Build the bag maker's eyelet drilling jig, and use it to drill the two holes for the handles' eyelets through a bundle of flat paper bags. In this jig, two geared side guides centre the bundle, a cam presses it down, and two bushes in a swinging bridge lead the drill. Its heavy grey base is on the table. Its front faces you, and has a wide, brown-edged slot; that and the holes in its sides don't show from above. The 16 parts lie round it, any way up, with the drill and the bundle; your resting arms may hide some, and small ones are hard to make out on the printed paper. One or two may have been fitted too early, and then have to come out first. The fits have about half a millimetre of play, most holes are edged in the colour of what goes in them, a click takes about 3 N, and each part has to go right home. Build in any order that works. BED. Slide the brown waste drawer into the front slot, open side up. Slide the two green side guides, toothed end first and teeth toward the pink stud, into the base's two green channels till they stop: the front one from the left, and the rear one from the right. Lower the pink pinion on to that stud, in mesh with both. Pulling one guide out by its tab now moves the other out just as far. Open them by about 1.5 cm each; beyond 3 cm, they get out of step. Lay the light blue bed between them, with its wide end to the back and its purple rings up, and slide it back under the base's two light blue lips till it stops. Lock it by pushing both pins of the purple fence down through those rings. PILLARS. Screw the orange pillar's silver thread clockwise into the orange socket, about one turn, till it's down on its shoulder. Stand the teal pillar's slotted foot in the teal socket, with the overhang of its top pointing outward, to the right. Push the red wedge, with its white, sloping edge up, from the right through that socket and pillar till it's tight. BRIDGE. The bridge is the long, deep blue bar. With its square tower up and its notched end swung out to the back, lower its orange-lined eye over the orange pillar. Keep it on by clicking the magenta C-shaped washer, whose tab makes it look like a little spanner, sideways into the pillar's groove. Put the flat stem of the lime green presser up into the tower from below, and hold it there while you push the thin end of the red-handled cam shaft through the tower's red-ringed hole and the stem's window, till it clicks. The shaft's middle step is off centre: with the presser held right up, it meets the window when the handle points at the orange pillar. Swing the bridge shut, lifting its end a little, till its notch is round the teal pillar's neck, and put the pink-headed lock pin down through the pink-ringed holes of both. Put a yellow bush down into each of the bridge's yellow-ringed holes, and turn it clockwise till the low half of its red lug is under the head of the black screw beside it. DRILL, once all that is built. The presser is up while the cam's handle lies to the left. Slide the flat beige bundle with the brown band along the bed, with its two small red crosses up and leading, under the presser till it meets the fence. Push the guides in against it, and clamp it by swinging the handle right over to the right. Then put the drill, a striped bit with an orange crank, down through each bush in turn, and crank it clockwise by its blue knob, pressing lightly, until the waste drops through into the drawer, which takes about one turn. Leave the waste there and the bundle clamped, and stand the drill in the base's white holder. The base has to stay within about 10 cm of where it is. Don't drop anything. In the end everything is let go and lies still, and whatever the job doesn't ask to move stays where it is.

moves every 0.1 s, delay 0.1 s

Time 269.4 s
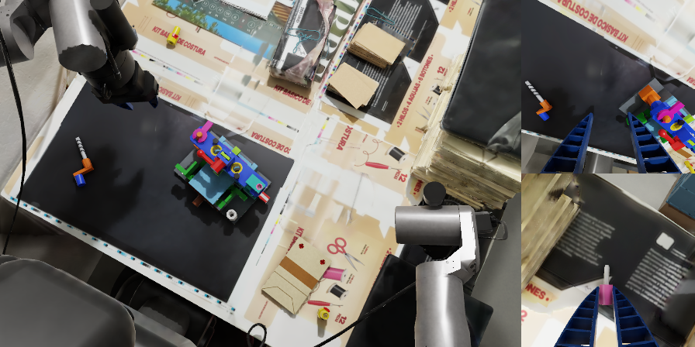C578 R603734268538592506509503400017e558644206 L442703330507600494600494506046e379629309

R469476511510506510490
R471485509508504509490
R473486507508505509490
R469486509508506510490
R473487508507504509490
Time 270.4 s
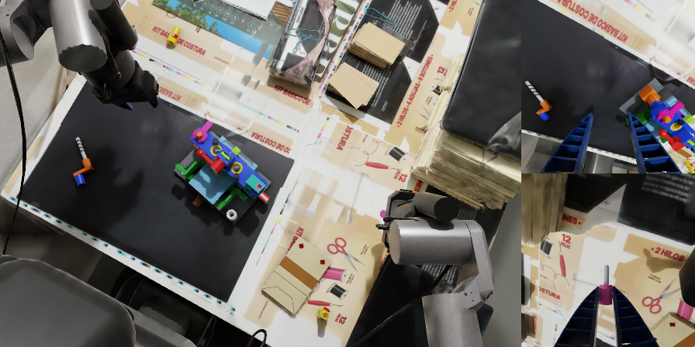C578 R572720276507596526483527405017e560634194 L442703330507600494600494506046e379629309

R473487508506505510490
R472487507505505510490e500502492
R469486508505505512490e500502492
R471487508505504511490
R473488508505505510490
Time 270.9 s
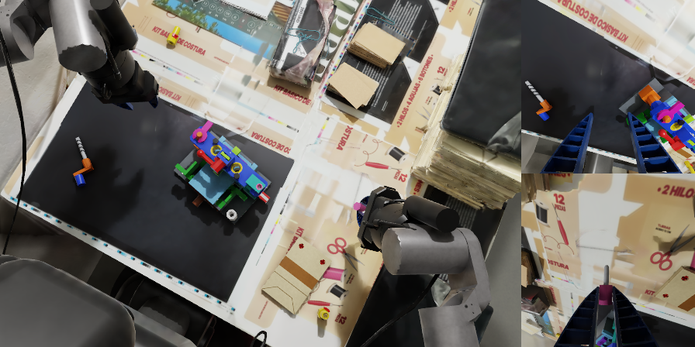C578 R556714279490593534469530410017e560633190 L442703330507600494600494506046e379629309

R469486508505506512490
R472487507504504511490
R473487507503504511490
R469486508503505512490
R472487508503504511490
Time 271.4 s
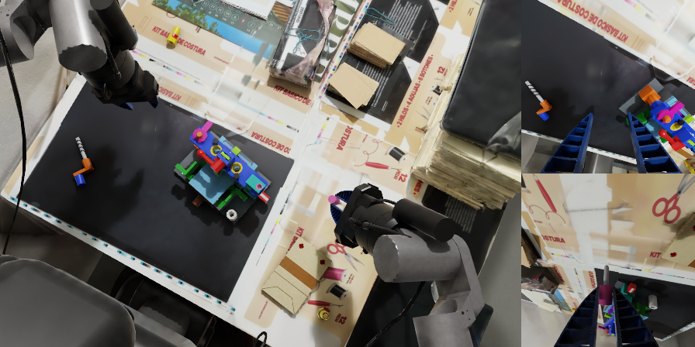C578 R541709282475587541455527415017e560633188 L442703330507600494600494506046e379629309

R472487507503504511490
R469486508503505513490
R472488507503504511490
R472488507502504511490
R467486508502504514490
